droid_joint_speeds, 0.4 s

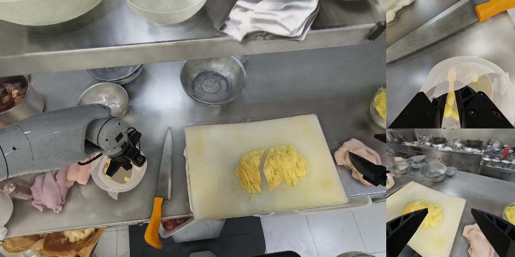R joints 11 56 -7 -129 55 31 49, 259 -411 227, 75 32 -58, 40 -92 1, 89. L joints 159 44 -131 -108 -19 11 -51, 353 197 23, -4 -6 -100, -81 59 0, 16. Camera 110 29 773, 42 -5 -91, -12 -99 0

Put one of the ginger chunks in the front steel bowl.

[0.00, 0.00, 0.00, 0.00, 0.00, 0.00, 0.00, 0.01, -0.37, -0.14, -0.06, -0.09, -0.07, -0.06, -0.32, 1.00]
